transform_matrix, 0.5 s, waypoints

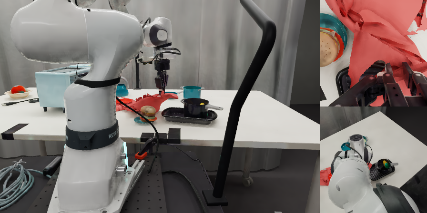R 554 -214 107, -1 1 -100, 90 -43 -2, 21. Camera -485 -121 338, 96 -8 -28, -8 -100 0
matrix: 0.425 0.905 -0.014 0.554 0.905 -0.425 0.006 -0.214 0.000 -0.015 -1.000 0.107; gripper: 0.021

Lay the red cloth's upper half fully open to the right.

matrix: 0.412 0.911 -0.011 0.556 0.911 -0.412 0.003 -0.223 -0.002 -0.011 -1.000 0.083; gripper: 0.022
